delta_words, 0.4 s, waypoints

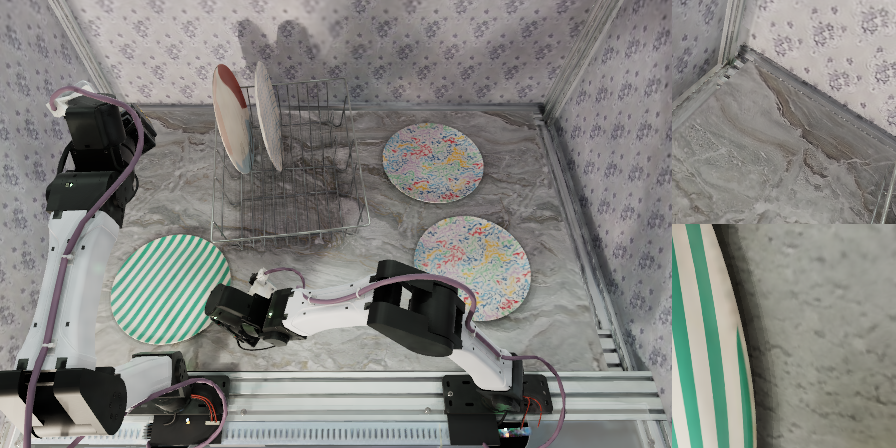R -222 912 319, -57 76 30, 68 64 -36, 24. L -365 586 533, -34 43 84, 83 -27 48, 52. Camera 931, 0 86 51, 100 0 0

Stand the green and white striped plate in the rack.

R left 3 down 6 away 7 tipleft 1 close 1 L tipaway 0 open 1
